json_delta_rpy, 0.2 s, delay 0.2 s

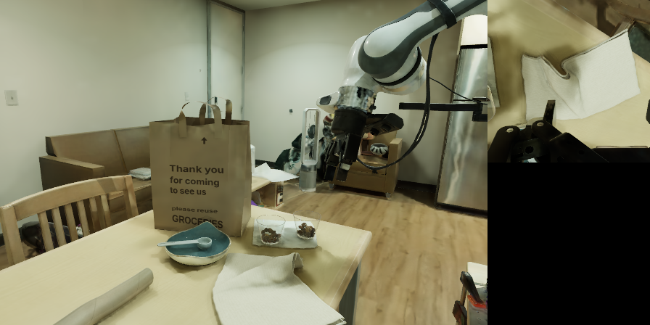R 440 31 249, 7 35 -93, -55 79 26, 88. Camera 218 751 453, 54 -81 -22, -83 -55 1

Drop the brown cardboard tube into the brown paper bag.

{"arm": {"position": {"x": 37.4, "y": 36.2, "z": -8.9}, "rotation": {"roll": -0.4, "pitch": -2.2, "yaw": 4.4}}}
